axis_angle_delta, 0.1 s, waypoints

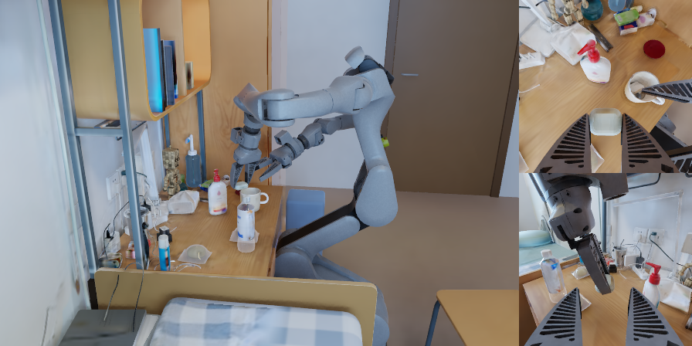R 370 23 189, 66 67 -34, 71 -71 0, 85. L 420 74 171, 23 -23 -95, -71 -70 0, 55. Camera 108 1778 843, 13 -93 -34, -99 -14 0

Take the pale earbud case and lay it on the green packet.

right position: 0.2 0.0 0.0; rotation: -0.86 -0.27 0.44 0.5
left rotation: 0.14 -0.80 0.59 0.2; gripper: 4.8
